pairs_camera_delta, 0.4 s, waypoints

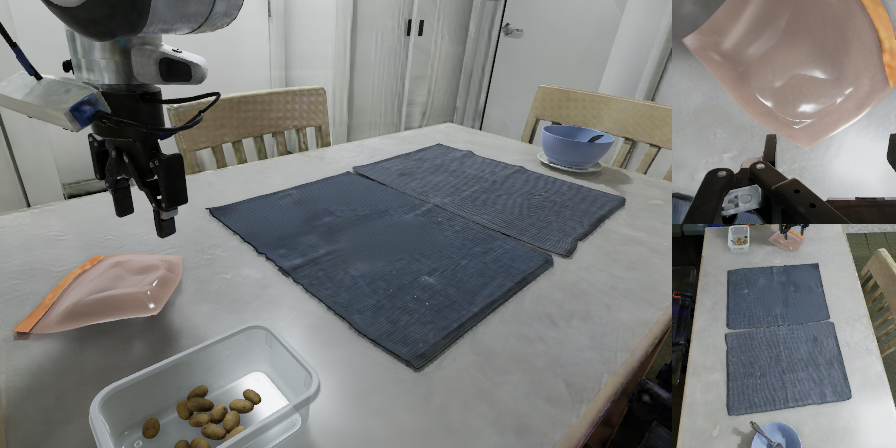R -238 0 517, -7 90 44, -83 -30 47, 81. Camera 314, 5 -89 -46

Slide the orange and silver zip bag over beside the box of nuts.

position x=+12 y=-47 z=-26 rotation rx=+1.0 ry=+1.3 rz=-1.3 grip=-1
